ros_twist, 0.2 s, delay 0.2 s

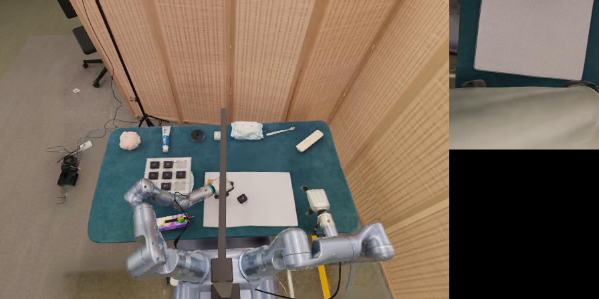R 287 -392 142, 23 38 -90, 95 9 29, 103, tips -24 69 138, -34 157 144, -32 80 87, -47 77 77, -62 78 66. L 373 -6 55, -11 -8 -99, 51 -86 1, 48, tips 1 87 125, 17 130 143, 24 77 98, 36 78 78, 52 78 69. Camera -129 -8 1287, 53 -1 -85, -3 -100 -1

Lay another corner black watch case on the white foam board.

right_twist: {linear: {x: 0.000, y: 0.000, z: 0.000}, angular: {x: 0.00, y: 0.00, z: 0.00}}
right_gripper: {position: 0.103}
right_thumb: {thumb_x: 0.000, thumb_y: 0.000, thumb_z: 0.000}
right_index: {index_x: 0.000, index_y: 0.000, index_z: 0.000}
right_middle: {middle_x: 0.000, middle_y: 0.000, middle_z: 0.000}
right_ring: {ring_x: 0.000, ring_y: 0.000, ring_z: 0.000}
right_little: {little_x: 0.000, little_y: 0.000, little_z: 0.000}
left_twist: {linear: {x: 0.001, y: -0.014, z: -0.026}, angular: {x: 0.00, y: 0.00, z: 0.00}}
left_gripper: {position: 0.030}
left_thumb: {thumb_x: 0.000, thumb_y: 0.000, thumb_z: 0.000}
left_index: {index_x: 0.000, index_y: 0.000, index_z: 0.000}
left_middle: {middle_x: 0.000, middle_y: 0.000, middle_z: 0.000}
left_ring: {ring_x: 0.000, ring_y: 0.000, ring_z: 0.000}
left_little: {little_x: 0.000, little_y: 0.000, little_z: 0.000}
